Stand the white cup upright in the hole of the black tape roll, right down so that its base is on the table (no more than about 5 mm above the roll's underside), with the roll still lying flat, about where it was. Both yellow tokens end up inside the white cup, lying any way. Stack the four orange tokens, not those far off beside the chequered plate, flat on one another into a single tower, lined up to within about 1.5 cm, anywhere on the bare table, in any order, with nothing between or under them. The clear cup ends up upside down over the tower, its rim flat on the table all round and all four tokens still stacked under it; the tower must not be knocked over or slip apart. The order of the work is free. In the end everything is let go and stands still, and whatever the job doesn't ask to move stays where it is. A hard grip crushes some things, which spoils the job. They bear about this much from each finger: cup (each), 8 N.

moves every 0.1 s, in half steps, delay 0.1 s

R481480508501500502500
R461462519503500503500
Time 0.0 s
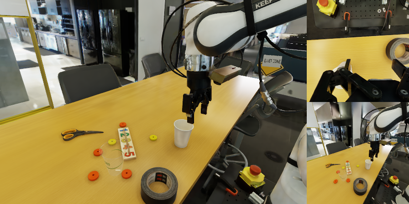C526 R542574369512599488431500427088e618478296

R430430531505500506500
R405408541506500508500
R385390546506500508500
R377380548505500506500
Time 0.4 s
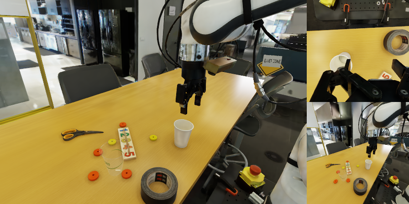C526 R532563375507600494433500426088e615477299

R372376551504502505500
R370376553504502505500
R376384551501502504500
R385394546501502504500
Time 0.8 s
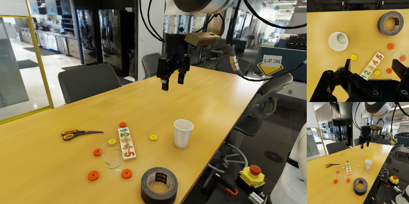C526 R515545382502600499434501425088e607474305

R406414537
R423432529498504501500
R450456517
R469472507
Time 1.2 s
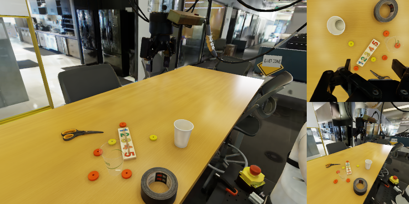C526 R504536387500600501434501425088e600473311

R484484500
R492488496
R493488495
R495488494
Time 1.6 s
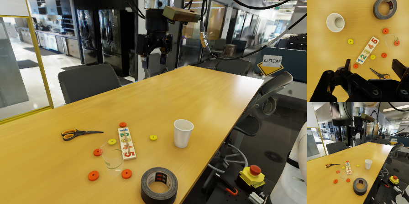C526 R502534388500600501433501426088e597473313

R493490495
R495494497
R496498498
hold
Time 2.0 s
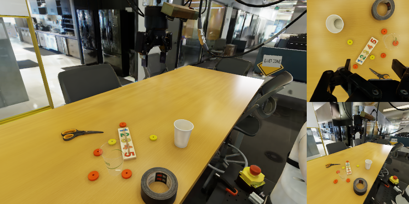C526 R502533388500600500432500426088e597473314

hold
hold
hold
hold
R517526505500488500460
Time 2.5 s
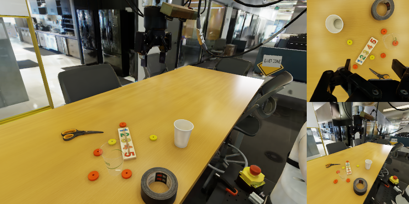C526 R501533388501600499432500426088e596473314

R532550511500478500460
R555588520500462500460
R573618531503450503460
R590640535504440505460
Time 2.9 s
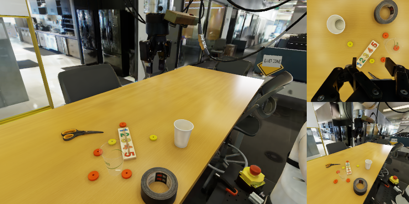C526 R504540389502600497440499420060e597473314

R602652534505434506460
R609654530507430505465
R611656529508428507475
R609654528508428507486
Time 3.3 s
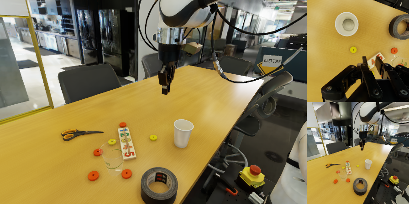C526 R518564396502600496469497405015e600473315

R607652527508428507495
R597642525508432507500
R587632522507436505500
R565608517508450504500
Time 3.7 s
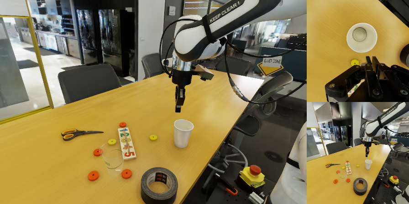C526 R533586400501600496500496400010e602473317

R547590514507462502500
R526556510507474502500
R513532507507482502500
R508514507508486504500
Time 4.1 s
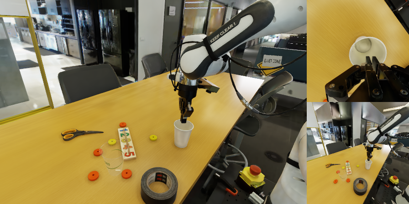C526 R537595401502600496511496401010e601473319

R507508505508488504500
R508506504508490504500
R510508502507490502500
R510506500505492503500
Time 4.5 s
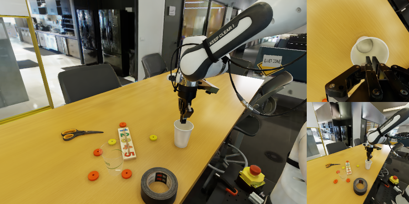C526 R537597402501600498514498401010e600473319

R507502499
R506496498
R503494497
R500494497
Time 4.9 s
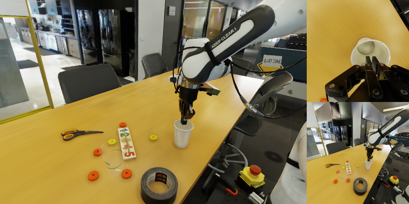C526 R538597402500600500517500401010e601473319

hold
hold
hold
hold
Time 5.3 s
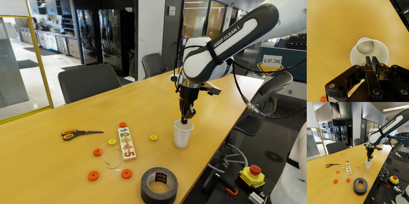C526 R538597402500600500517500401010e602473318

hold
R501514502499502498540
R501528502499502498540
R501536502499502498539
R501538504499502498529
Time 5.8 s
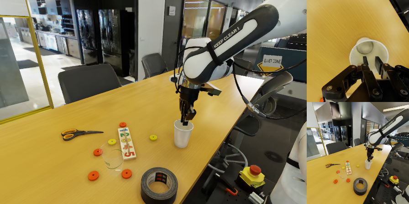C526 R539598401500600500517500401032e602473319

R499536506499502498520
R498532507499502498511
R495530507
R495526507
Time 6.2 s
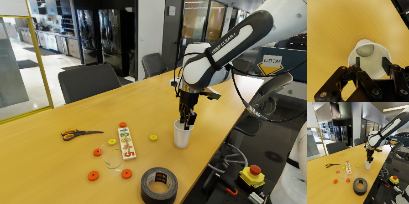C526 R539602401501600500517500401052e600473320

R495520504
R497518503
R497516503
R497516503
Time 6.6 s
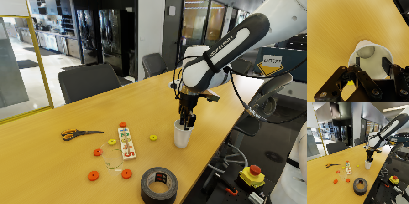C526 R539604401501600500517500401052e599473321

R497518500
R497520500
R497520500
R497520500
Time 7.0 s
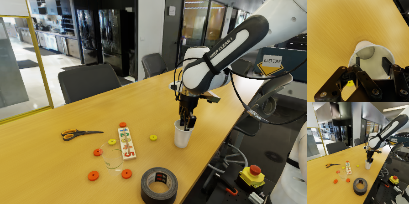C526 R540605401501600500517500401052e598473322

R497520503
R497520503
R495520504
R495520504
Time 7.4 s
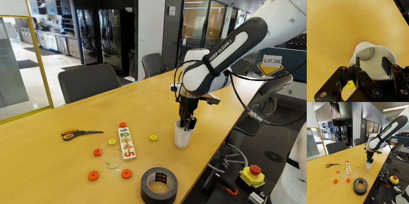C526 R540607400501600500517500401052e598473322

R494520502
R494520502
R494522502
R496522501
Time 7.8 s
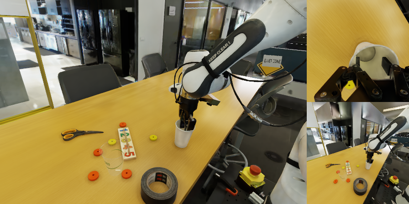C526 R540608401501600501517501401052e597473323

R494524499
R496526498
R496528498
R497530497
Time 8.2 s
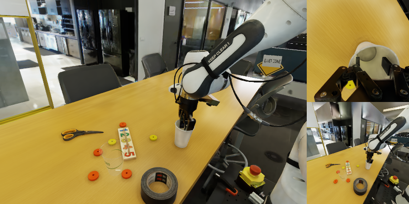C526 R540608401501600501517501401052e596474323

R499528496
R499530496
R501530494
R501532494
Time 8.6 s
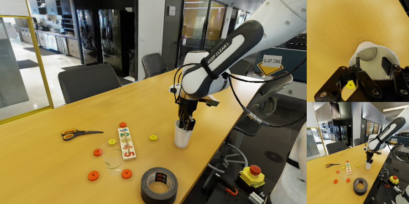C526 R539608402500600502517502401052e596474323

R500500500500500500500
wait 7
R498474494497500500500
R497450490494500499500
R482426458494496499500
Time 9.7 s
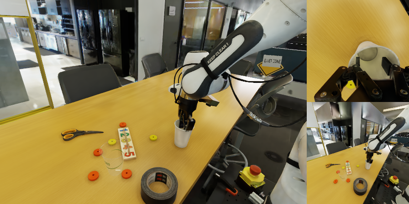C526 R539608402500600502517502401052e597474323

R466410429496494498500
R446416395499492498500
R438428368499492498500
R437446351499492498500
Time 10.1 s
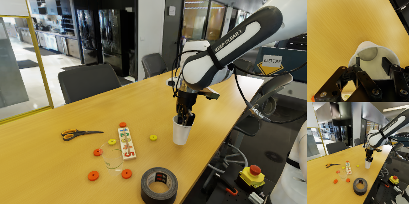C526 R532596391500600500522500402052e605473315

R439458344499494498500
R440464343499494498500
R439466341497494500500
R438468342497494500500
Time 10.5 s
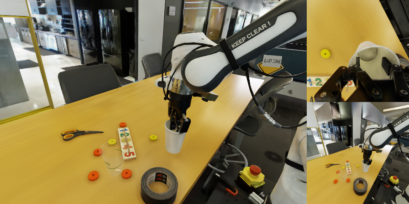C526 R524591372501600501528501404052e612474308

R438470342496496501500
R442484354496496501500
R449498366496496498500
R466520404
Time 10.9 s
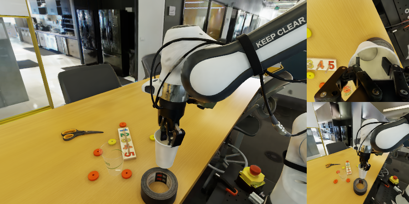C526 R514588351499600502534502406052e616476305

R479538435495502497500
R487534464496506498500
R487526480494506499500
R486516486496506501500
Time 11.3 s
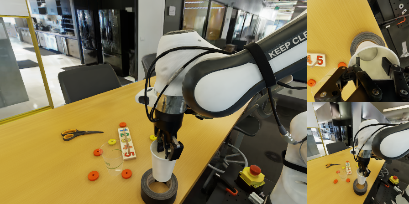C526 R512591342501600502536502407052e615476305

R484510487496506501500
R484508487496506501500
R484506487496506501500
R487506487
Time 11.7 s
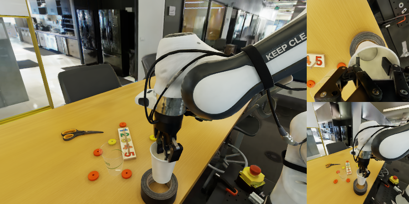C526 R512592341500600501535501406052e614475305

R490504490
R492500496
R494498499
R496496501
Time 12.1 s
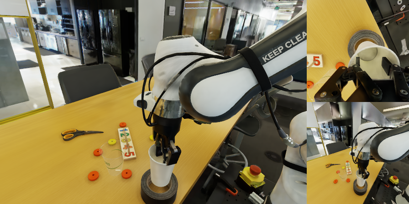C526 R511593340500600500534500406052e613475306

R496496501
hold
hold
hold
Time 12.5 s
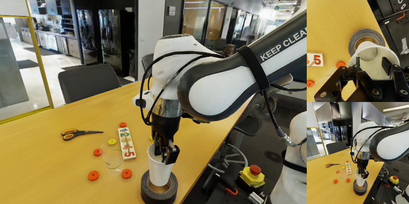C526 R510593340500600500533500406052e613475306

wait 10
R501504502
R498508501
R498514501
R497518503
R497518503
R494520502
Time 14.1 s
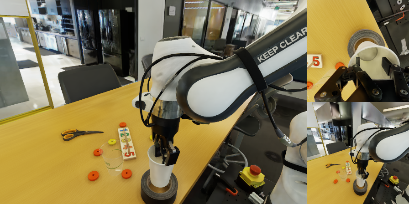C526 R510594340502600499533499406052e611475306

R493520503
R491520505
R493522503
R493524503
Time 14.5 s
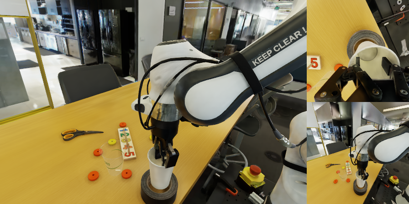C526 R510596340502600499533498406052e609474307

R495522504
R495524504
R497526503
R497524503
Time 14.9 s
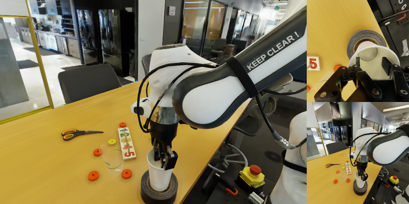C526 R510598340503600499533498406052e607474308

R497524503
R498524504
R498522504
R498524504
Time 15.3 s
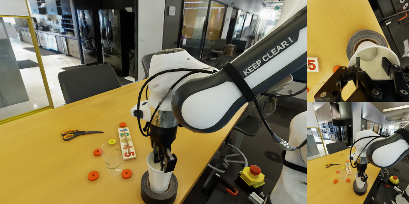C526 R510601340503600499533498406052e606474309

R498526504
R498524504
R498524504
R498526504
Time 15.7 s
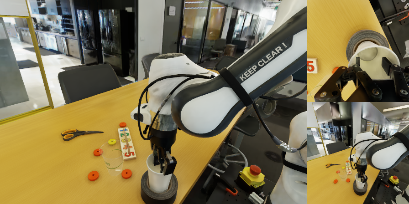C526 R510603340503600499533498406052e604473310

R498522504
R501520502
R504518499
R504514499
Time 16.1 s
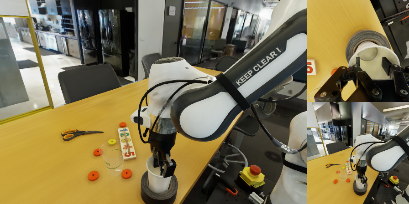C526 R510606340503600499534498406052e602473310

R503512500504500505500
R501508502504500505500
R500506503504500505500
R500506503504500505500
R500506503504500505500
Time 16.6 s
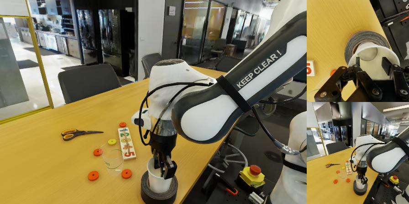C526 R510606340503600499534498406052e602473310

R501506504
R503504503
R503500503
R503498503
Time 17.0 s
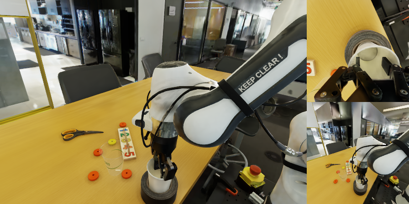C526 R510607339501600500534499406052e602473310

R501496504
R501496504
R503496503
R501496502
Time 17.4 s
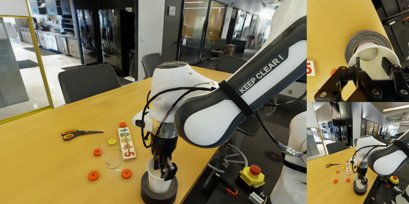C526 R510607340501600500534500406052e602473310

hold
hold
hold
hold
R503500500500500500488
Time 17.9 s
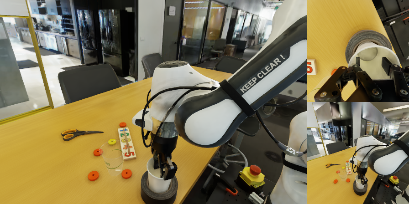C526 R510607340500600500534500406052e603473310

R503502500500500500488
R503502500500500500491
hold
hold
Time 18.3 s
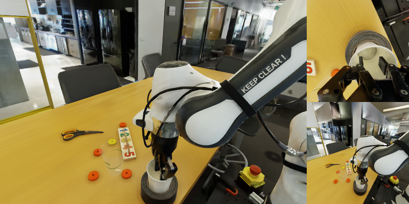C526 R510607340501600500534500406040e603473310

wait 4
R500472500
R500444500
R500402500
R503368500
